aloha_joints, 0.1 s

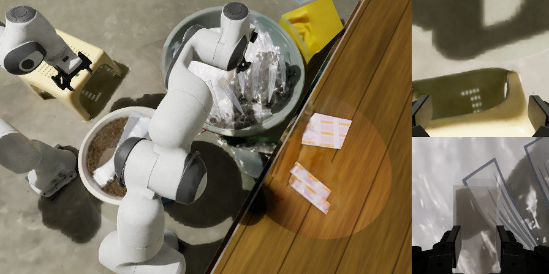R joints 18 31 -6 -78 1 118 -36, 731 -141 286, 15 0 -99, 5 -100 1, 31. L joints 0 -41 0 -154 0 113 46, 328 300 305, 0 1 -100, -100 2 0, 85. Camera 198 -389 1136, 25 19 -95, 58 -81 0
[0.002, -0.716, -0.005, -2.694, 0.008, 1.975, 0.801, 1.00, 0.308, 0.539, -0.109, -1.365, 0.020, 2.054, -0.628, 0.37]

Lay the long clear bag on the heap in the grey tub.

[0.002, -0.716, -0.005, -2.694, 0.008, 1.975, 0.801, 1.00, 0.292, 0.588, -0.092, -1.311, 0.058, 2.070, -0.639, 0.00]
